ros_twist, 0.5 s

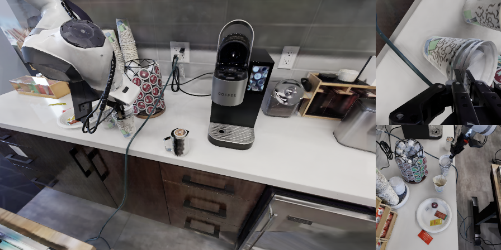R 476 -183 154, 43 33 -84, 63 56 55, 10. Camera 68 -581 473, 76 24 -60, 29 -96 -1

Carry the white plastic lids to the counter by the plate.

twist: {linear: {x: -0.016, y: 0.000, z: 0.073}, angular: {x: 0.00, y: 0.00, z: 0.00}}
gripper: {position: 0.010}
